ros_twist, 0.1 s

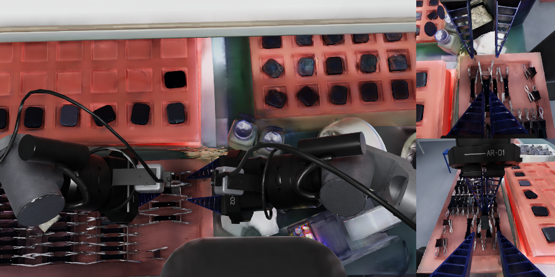R 245 35 110, -1 89 -45, 100 1 0, 37. L 244 100 99, 0 -60 -80, -100 1 0, 9. Camera 142 9 1062, 20 0 -98, -2 -100 0

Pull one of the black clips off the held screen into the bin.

right_twist: {linear: {x: 0.000, y: 0.023, z: -0.015}, angular: {x: 0.00, y: 0.00, z: 0.00}}
right_gripper: {position: 0.036}
left_twist: {linear: {x: -0.011, y: -0.008, z: -0.002}, angular: {x: -0.02, y: 0.04, z: -0.02}}
left_gripper: {position: 0.000}
